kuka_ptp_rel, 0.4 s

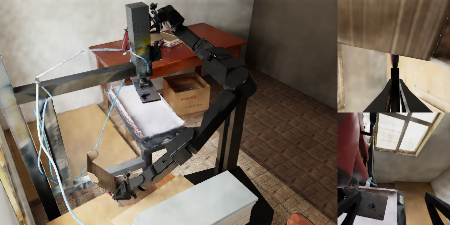R joints -131 72 80 -132 -80 -44 82, 345 -303 764, 92 0 -39, 11 -96 26, 99. L joints 54 -15 -93 15 10 5 9, 689 273 129, 86 -14 -49, -51 -13 -85, 12. Camera 784 1314 1330, -28 -78 -56, -94 34 0

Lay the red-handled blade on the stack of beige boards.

L: PTP_REL {A1 2.04, A2 -3.02, A3 -5.98, A4 1.05, A5 -7.11, A6 2.62, A7 8.66}
L: GRIP(0.0)
